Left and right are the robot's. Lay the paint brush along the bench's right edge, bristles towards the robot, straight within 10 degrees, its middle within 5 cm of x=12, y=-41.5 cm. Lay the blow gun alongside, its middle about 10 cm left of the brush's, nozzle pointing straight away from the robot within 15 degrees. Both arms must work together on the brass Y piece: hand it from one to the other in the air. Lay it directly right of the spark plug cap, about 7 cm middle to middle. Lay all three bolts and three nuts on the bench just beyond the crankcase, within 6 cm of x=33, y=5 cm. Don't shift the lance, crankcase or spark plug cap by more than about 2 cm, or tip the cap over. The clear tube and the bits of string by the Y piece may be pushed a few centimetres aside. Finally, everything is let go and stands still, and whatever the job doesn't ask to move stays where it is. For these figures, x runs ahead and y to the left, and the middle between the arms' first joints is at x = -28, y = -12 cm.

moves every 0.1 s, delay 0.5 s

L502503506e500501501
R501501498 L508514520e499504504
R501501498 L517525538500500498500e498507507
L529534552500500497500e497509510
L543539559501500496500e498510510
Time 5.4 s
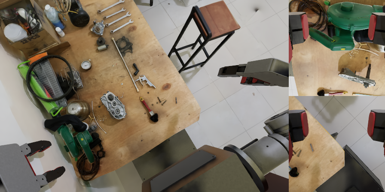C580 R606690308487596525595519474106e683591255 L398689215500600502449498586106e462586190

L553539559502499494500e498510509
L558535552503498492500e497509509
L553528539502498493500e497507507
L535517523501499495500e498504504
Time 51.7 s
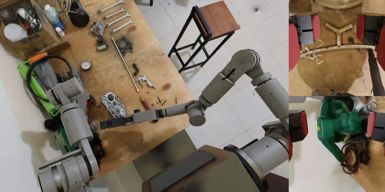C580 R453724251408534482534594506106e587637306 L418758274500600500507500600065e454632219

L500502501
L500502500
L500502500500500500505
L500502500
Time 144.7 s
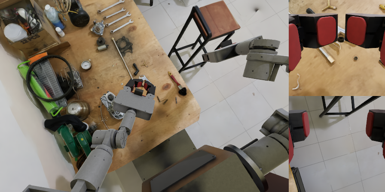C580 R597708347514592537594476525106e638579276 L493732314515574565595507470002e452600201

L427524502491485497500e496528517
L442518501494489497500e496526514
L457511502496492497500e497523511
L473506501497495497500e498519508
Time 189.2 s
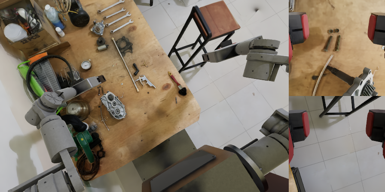C580 R597708347514592537594476525106e638579276 L423741313503593537591482537106e450615213

L519512514505506504500e498499498
L525510517506507504500e497500499
L531507519507508504500e497499498
L537501522509508505500e497499498
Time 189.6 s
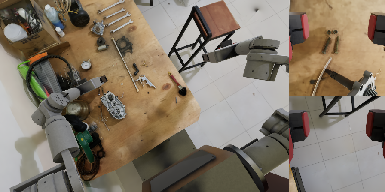C580 R597708347514592537594476525106e638579276 L426744316501592540593485534106e450615213

L545496524510509504500e496499498
L553487527512511503500e495499498
L559478527514511503500e495498497
L566467527516511502500e494498497
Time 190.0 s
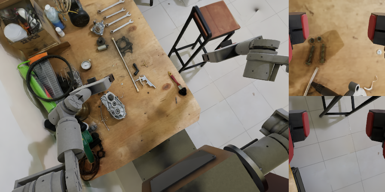C580 R597708347514592537594476525106e638579276 L437749323500588548597488523106e449614212

L572456526517512501500e493499497
L575445523519511499500e493499497
L576435518520510497500e491499497
L576424513520510496500e492499497
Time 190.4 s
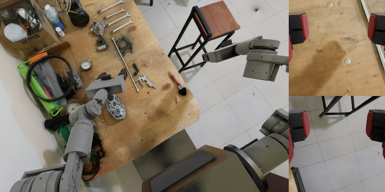C580 R597708347514592537594476525106e638579276 L460744334504578562599490506106e447614211

L572415507521509495500e492499497
L566410501521507493500e492500498
L559407495520506492500e492500498
L550408489519506492500e492500498
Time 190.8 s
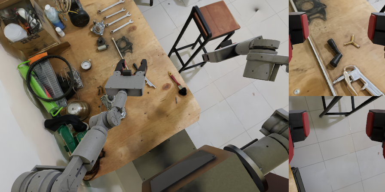C580 R597708347514592537594476525106e638579276 L492722343517558580599490486106e444613210

L540412485517505492500e493500498
L531419483515503492500e494500498
L523430483513502492500e496501499
L516444484510502493500e496501499
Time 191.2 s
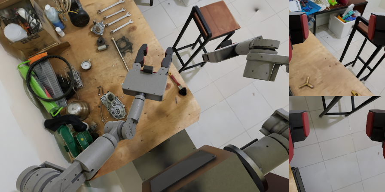C580 R597708347514592537594476525106e638579276 L522684343531529590595487471106e441613209

L510459487507502495500e496500499
L504476493504501498500e498500499
L501492498e500500500
hold
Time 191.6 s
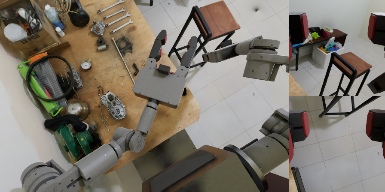C580 R597708347514592537594476525106e638579276 L537648336539504592591484462106e438613208

hold
hold
hold
L497510502500499501500e502505503
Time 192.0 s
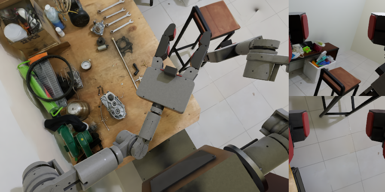C580 R597708347514592537594476525106e638579276 L540637333540496591590482460106e437613208

L490539507499498503500e502518510
L484577510497497507500e502535517
L485610504495497510500e505550520
L490632490494499512500e508562520
L501644471493503513500e510569516
L514643449494507512500e514573510
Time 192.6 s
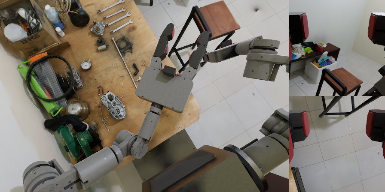C580 R597708347514592537594476525106e638579276 L537643334539496592591484461106e437619210

L526632431494509510500e518572503
L534612421494511508500e519566496
L536586421495512505500e518555492
L532562432497510503500e516542491
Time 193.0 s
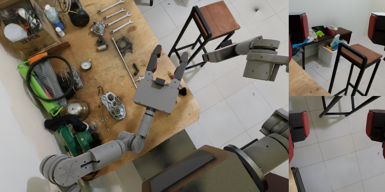C580 R597708347514592537594476525106e638579276 L532698331537511592593497463106e441641216

L520534457498506501500e511526493
L508511483e504509497
L502500497
hold
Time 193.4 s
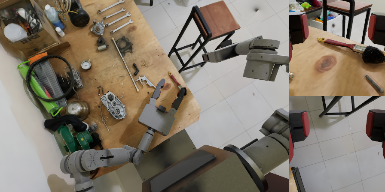C580 R597708347514592537594476525106e638579276 L545748299548525584586505449106e447666217

hold
hold
hold
L500501500500500500460
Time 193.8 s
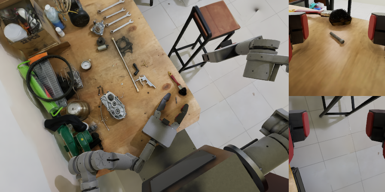C580 R597708347514592537594476525106e638579276 L551756288553526581583505444106e450675215

L499502501500500500460
L498502501500500500491e485513494
Le481517491
L499503499500500500509
L500503500
L501503500e491512493
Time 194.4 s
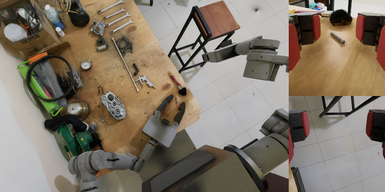C580 R597708347514592537594476525106e638579276 L550755288553526581583505444058e449676215

L500502500500500500506e488514492
L500502499500500500506
L500503500
L500503500
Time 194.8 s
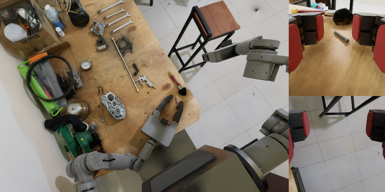C580 R597708347514592537594476525106e638579276 L549756289552526581583505445049e444680213

L500503500e493510493
L500503499500500500507e491512492
L500503499
L500502500
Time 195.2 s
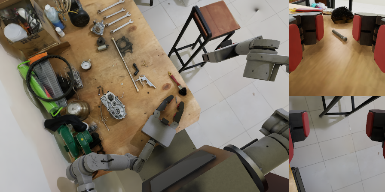C580 R597708347514592537594476525106e638579276 L550757289553526581583505444053e442683211

L500502500
L500503500e495508494
L500503500500500500507e494509493
L501502500
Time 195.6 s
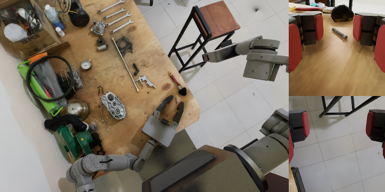C580 R597708347514592537594476525106e638579276 L550758288553526581583505444058e440686209

L501501501
L502501501500500500506
L502501501
L501501502e497505496
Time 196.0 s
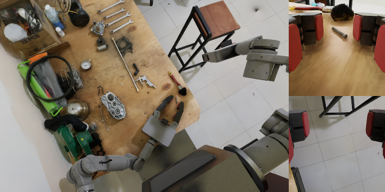C580 R597708347514592537594476525106e638579276 L550759289553525581583505444056e439687208

Le495506495
L501502499499500500505
L500502500
L500503500
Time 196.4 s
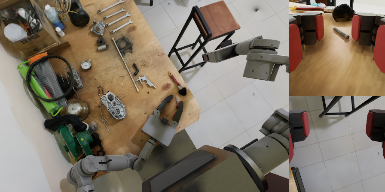C580 R597708347514592537594476525106e638579276 L550759290552525581583505445052e438689207

L500502499
L500501500500500500505e498505496
Le498505496
hold
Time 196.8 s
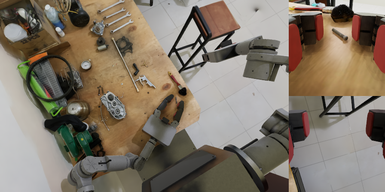C580 R597708347514592537594476525106e638579276 L551759290553525581583505445053e438690206

hold
hold
hold
L500501499
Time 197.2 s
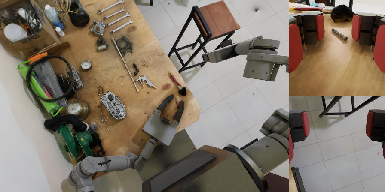C580 R597708347514592537594476525106e638579276 L551759290553525581583505445053e437690205

L500501498
L500501499500500500480
L500501500500500500482
L500501500500500500483
L500501500500500500487
L500501499500500500493e496505495
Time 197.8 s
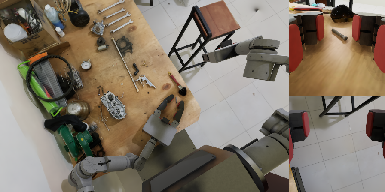C580 R597708347514592537594476525106e638579276 L551759290553525581583505445057e437691205

L500500500500500500490e496506495
L500501500500500500496
L499501500500500500493
hold
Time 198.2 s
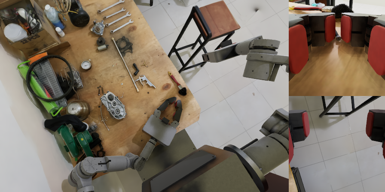C580 R597708347514592537594476525106e638579276 L551759290553525581583505445022e437691205

hold
hold
hold
hold
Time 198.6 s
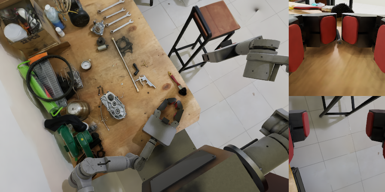C580 R597708347514592537594476525106e638579276 L551760290553525581583505445002e436692204

hold
L500497500
L500493500
L500486500
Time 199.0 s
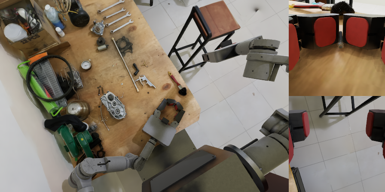C580 R597708347514592537594476525106e638579276 L551760289553526581583505444001e436692204

L500479500
L499467501
L499458501
L499474502
L499494501
L499502500e498504497
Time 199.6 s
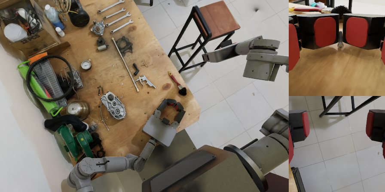C580 R597708347514592537594476525106e638579276 L551755289553526581583505444001e434689205

hold
hold
hold
hold
